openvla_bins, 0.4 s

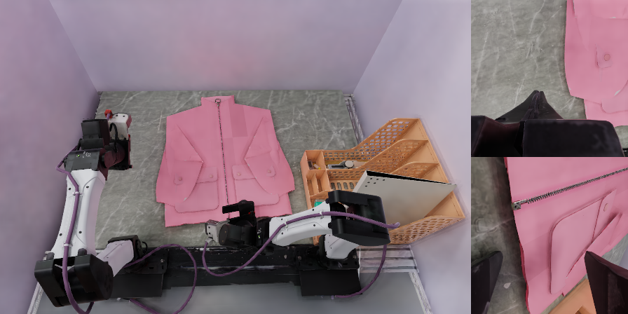R 25 195 960, -33 -20 92, -8 -97 -24, 87. L -333 9 876, 0 -15 99, 100 5 0, 0. Camera 968, 2 -51 -86

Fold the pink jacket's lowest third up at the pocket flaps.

128 128 128 128 128 128 254 128 128 128 128 128 128 0
